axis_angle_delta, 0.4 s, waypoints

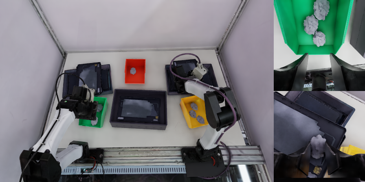R 392 -316 88, 51 -71 -49, -82 -57 -3, 32. L 189 280 95, 35 -5 -93, -14 -99 1, 51. Camera -174 -1 953, 52 3 -85, -1 -100 -3

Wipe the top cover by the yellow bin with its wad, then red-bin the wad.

right position: -0.4 -0.2 -0.2; rotation: -0.26 0.94 0.24 1.9; gripper: 1.2
left position: 0.0 0.0 0.0; gripper: 5.2
